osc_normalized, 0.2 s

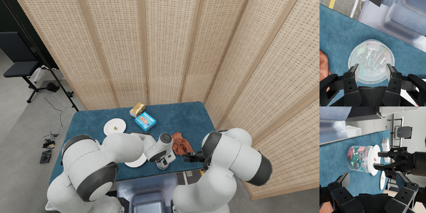R 281 -249 137, 5 93 -37, 2 37 93, 85. L 290 -101 106, 0 0 -100, -51 86 0, 50. Camera -57 -39 1108, 65 -4 -76, -2 -100 3

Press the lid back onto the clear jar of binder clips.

[0.000, 0.000, -0.002, 0.000, 0.000, 0.000, -1.00, -0.001, 0.003, -0.002, 0.000, 0.000, 0.000, -0.18]
